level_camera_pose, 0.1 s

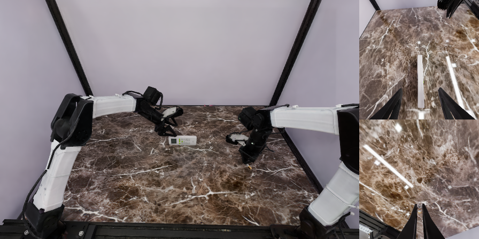R 268 591 434, -8 100 2, 72 5 69, 9. L -30 556 588, 74 67 -2, -4 2 -100, 67. Camera 657, -1 64 77, 100 1 0
R567648358492600502572505569009 L493639397574567498496502400067

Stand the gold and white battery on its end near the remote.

R542643362464589528568505573000 L493639397574567498496502400068
